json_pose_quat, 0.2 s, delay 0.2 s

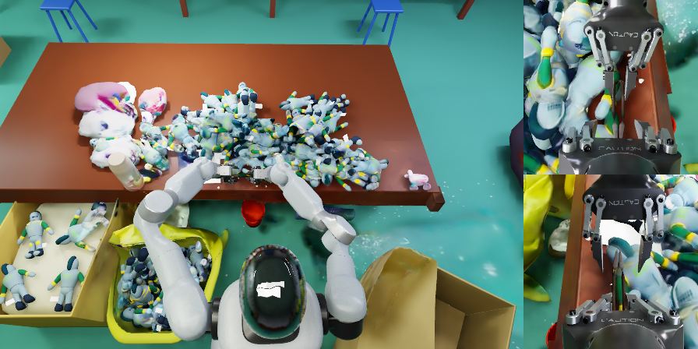R 697 63 349, 42 53 -74, 88 -7 46, 20. L 701 108 357, 37 -46 -81, -89 7 -45, 57. Camera -81 33 1673, 51 -3 -86, -4 -100 1
{"right": {"position": [0.697, 0.063, 0.349], "rotation": [0.026, -0.635, -0.682, -0.362], "gripper": 0.020}, "left": {"position": [0.701, 0.108, 0.357], "rotation": [0.006, 0.608, -0.730, 0.311], "gripper": 0.057}}

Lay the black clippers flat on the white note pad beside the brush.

{"right": {"position": [0.699, 0.075, 0.351], "rotation": [0.026, -0.634, -0.682, -0.363], "gripper": 0.015}, "left": {"position": [0.702, 0.104, 0.354], "rotation": [0.008, 0.608, -0.730, 0.313], "gripper": 0.058}}
